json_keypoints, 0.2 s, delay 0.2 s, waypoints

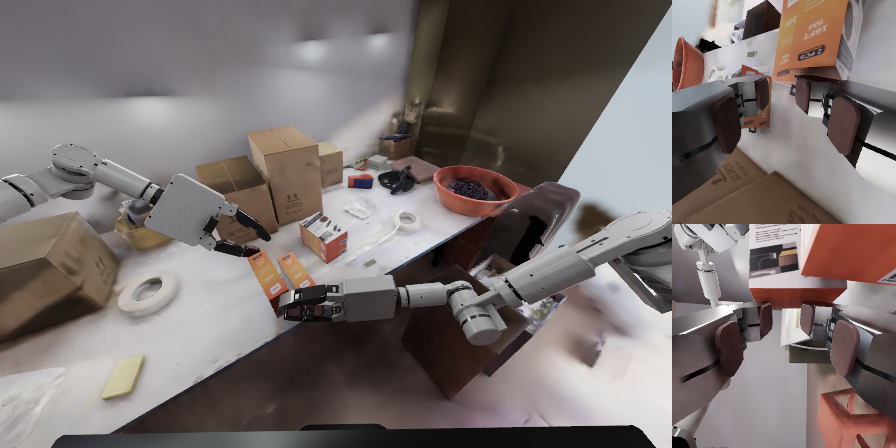R 386 144 108, -2 100 -9, 6 -8 -99, 45. L 570 237 157, 9 -73 -68, -52 55 -66, 45. Base. Camera 56 2 639, 79 1 -62, -1 -100 -2
{"right": {"points": [389.3, 24.7, 118.8, 384.4, 147.0, 140.9, 388.6, 141.5, 76.0]}, "left": {"points": [559.4, 324.0, 238.5, 553.5, 254.3, 135.7, 587.1, 218.8, 178.3]}, "base": [0.0, 0.0, 0.000]}

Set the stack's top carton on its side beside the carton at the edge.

{"right": {"points": [387.3, 24.7, 108.7, 382.6, 147.0, 130.6, 386.4, 141.6, 66.4]}, "left": {"points": [559.5, 321.9, 230.5, 553.6, 252.1, 127.9, 586.9, 217.0, 170.0]}, "base": [0.0, 0.0, 0.001]}
